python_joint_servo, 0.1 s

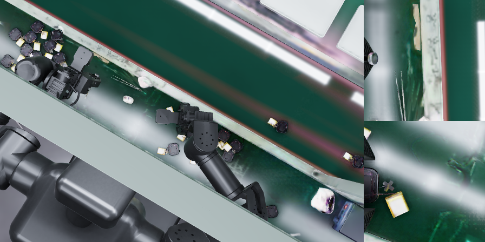R joints -31 -38 68 -109 27 38 74, 322 -66 12, -10 19 -98, 91 41 -1, 63. L joints 15 38 10 -124 119 78 82, 288 272 91, 22 -2 -97, -5 -100 1, 5. Camera 260 -113 1507, 4 3 -100, 50 -86 0
right.servo_j([-0.543, -0.665, 1.183, -1.903, 0.479, 0.663, 1.296])
right.gripper.move(0.063)
left.servo_j([0.270, 0.661, 0.176, -2.165, 2.085, 1.363, 1.425])
left.gripper.move(0.005)

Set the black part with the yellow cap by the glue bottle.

right.gripper.move(0.064)
left.servo_j([0.206, 0.845, -0.011, -2.063, 2.225, 1.205, 1.448])
left.gripper.move(0.000)
